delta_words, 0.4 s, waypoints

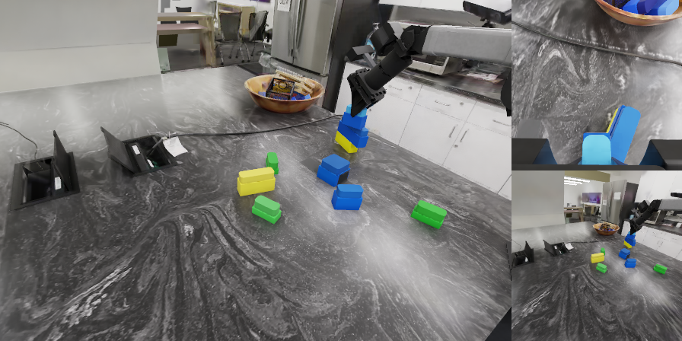R 325 311 769, -39 80 46, 76 0 65, 28. Camera 454, 3 58 82, 100 -5 0

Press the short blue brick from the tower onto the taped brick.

R left 21 up 19 near 33 tipaway 4 ccw 24 tipleft 2 close 28
